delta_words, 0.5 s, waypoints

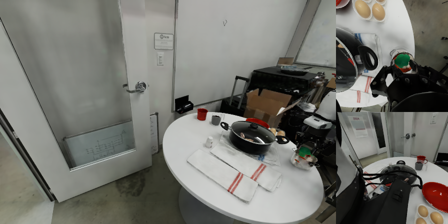R 771 515 559, 0 100 -1, 85 0 -52, 52. Camera 605, 1 47 88, 100 -3 0

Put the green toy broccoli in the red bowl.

R left 21 up 77 away 53 cw 24 close 41
